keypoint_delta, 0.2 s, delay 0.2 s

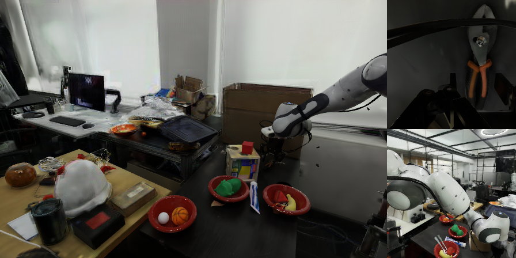R 424 555 953, -12 99 8, 77 15 -62, 54. Camera 586, 0 35 94, 100 0 0

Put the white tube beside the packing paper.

R500419466519503512497499490
